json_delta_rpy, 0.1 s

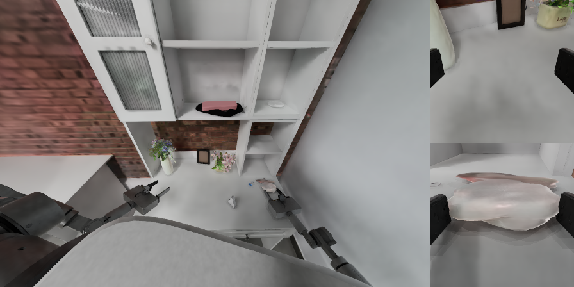R 622 -258 16, 89 40 -21, 41 -91 0, 86. L 398 443 142, 91 -24 -35, -26 -97 0, 94. Base. Head 14 37. Camera 54 14 803, 77 20 -60, 25 -97 0

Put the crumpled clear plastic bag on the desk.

{"right": {"position": {"x": -0.1, "y": -0.1, "z": -0.6}, "grip": 1.00}}
